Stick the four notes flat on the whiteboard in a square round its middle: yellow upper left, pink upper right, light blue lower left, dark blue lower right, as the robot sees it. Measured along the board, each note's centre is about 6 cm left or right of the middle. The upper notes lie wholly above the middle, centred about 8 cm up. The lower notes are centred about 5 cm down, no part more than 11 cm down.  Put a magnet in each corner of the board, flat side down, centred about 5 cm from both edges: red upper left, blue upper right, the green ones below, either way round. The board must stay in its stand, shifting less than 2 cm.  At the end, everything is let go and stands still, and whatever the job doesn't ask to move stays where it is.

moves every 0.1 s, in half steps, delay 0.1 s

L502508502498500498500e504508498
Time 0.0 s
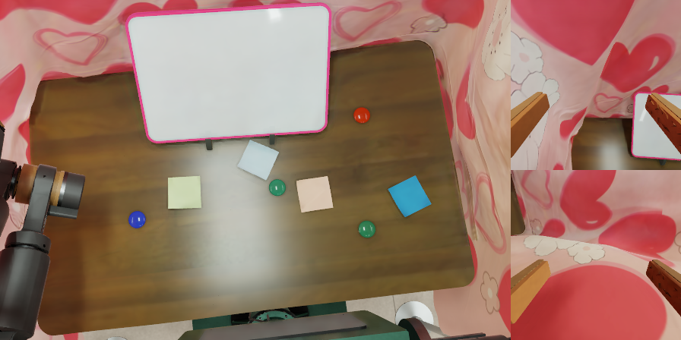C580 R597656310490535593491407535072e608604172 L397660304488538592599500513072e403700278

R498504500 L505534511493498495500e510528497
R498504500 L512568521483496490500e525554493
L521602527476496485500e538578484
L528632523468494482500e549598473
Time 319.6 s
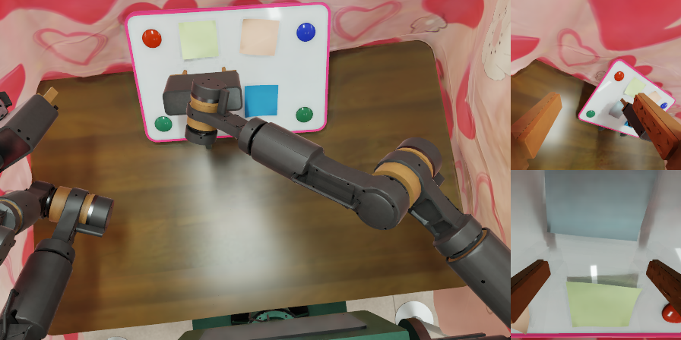C580 R473744345493575565400499491063e544660270 L412692312511565575582451531053e408721272

R500504504500500500480
R500504504500500500492
R500504504
R500504504
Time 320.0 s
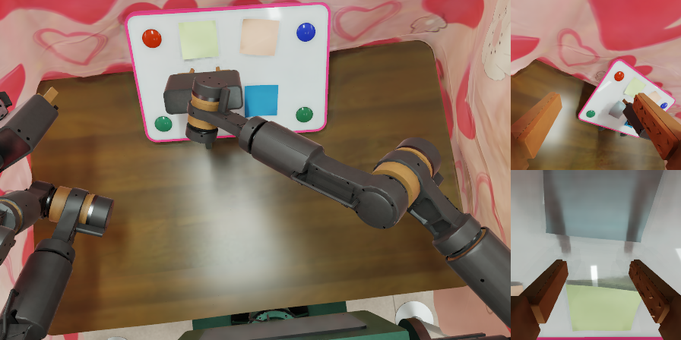C580 R473745346493576565400499491045e544661270 L412692312511565575582451531053e408721272

R500504504
R500504502
R500502502
R500504502
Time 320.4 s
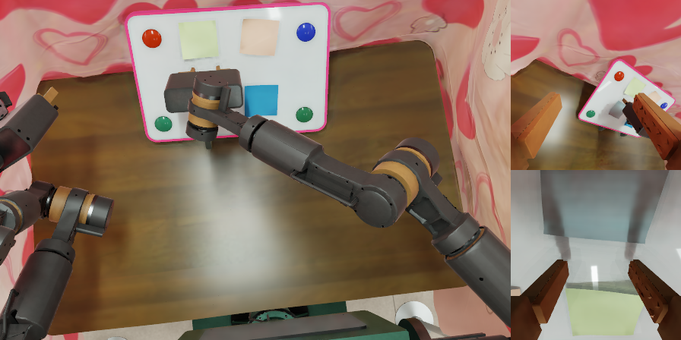C580 R473746346493576565400499491044e544662271 L412692312511565575582451531053e408721272

R500504504
R500504504
hold
R500502502
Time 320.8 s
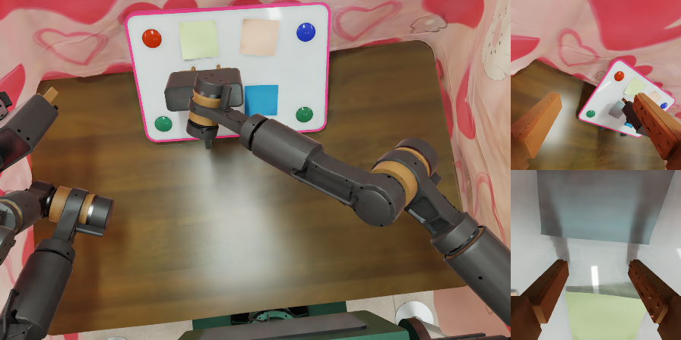C580 R474746347494576565400499492044e544663271 L412692312511565575582451531053e408721272

hold
hold
R500502502
hold
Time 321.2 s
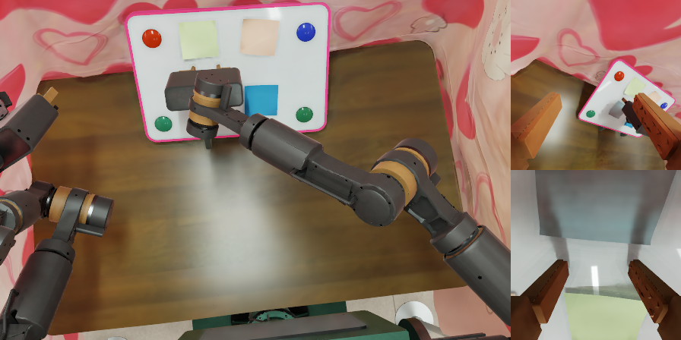C580 R473747348494576565400499492044e543663271 L412692312511565575582451531053e408721272

hold
R500502502
hold
R500502502
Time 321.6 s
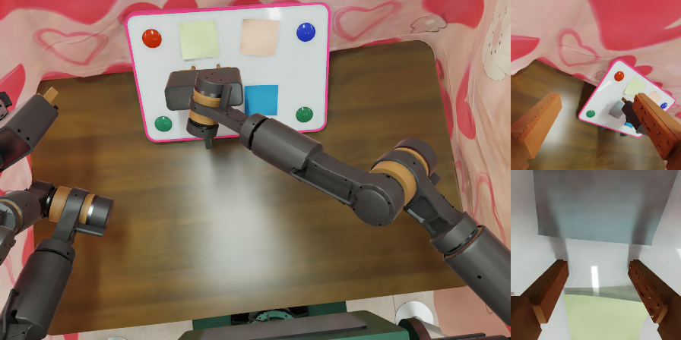C580 R473747348494576565400499492044e543664271 L412692312511565575582451531053e408721272

hold
R500502502
hold
R500502502
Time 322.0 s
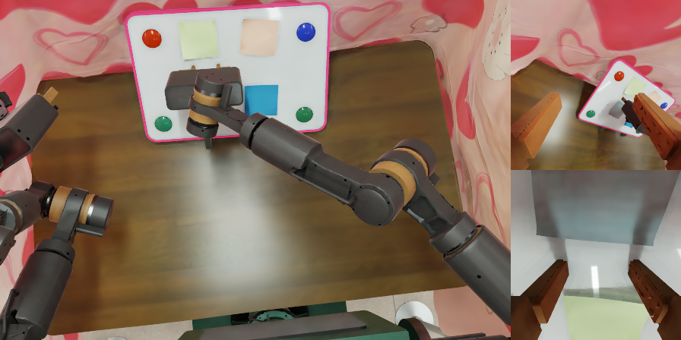C580 R473747348494576565400499492044e543664271 L412692312511565575582451531053e408721272

R500502502
R500504502
R500500500
R500500500
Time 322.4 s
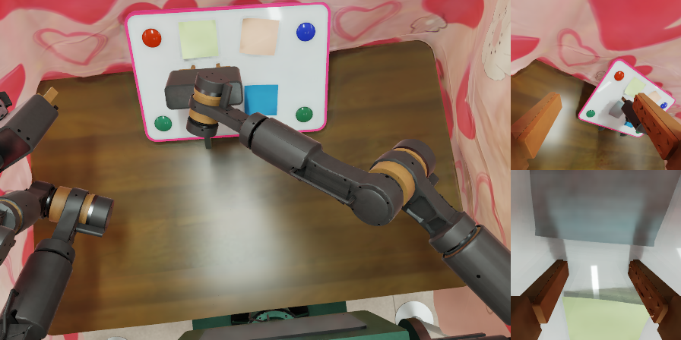C580 R473747348493576565400499492044e543664271 L412692312511565575582451531053e408721272

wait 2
R500502498
R501504494
R501508492
R501510490
R501510488
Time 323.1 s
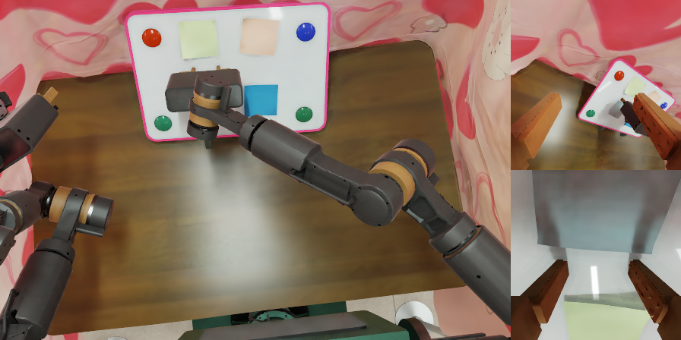C580 R474749347493575565400499491044e543664271 L412692312511565575582451531053e408721272

R501512488
R501512488
R501512488
R501510488
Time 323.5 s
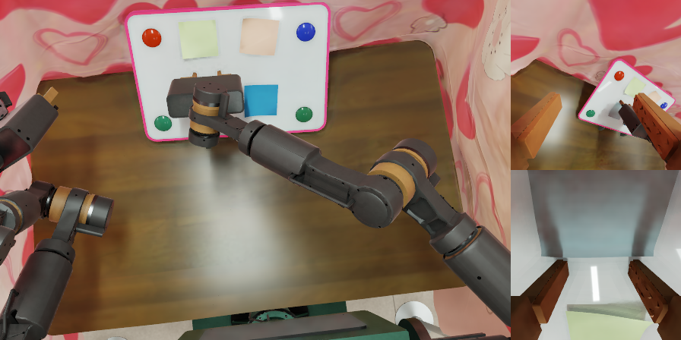C580 R474751345494575566400499491044e543664270 L412692312511565575582451531053e408721272

R499512488
R501500492
R501490494
R502466480500500500528
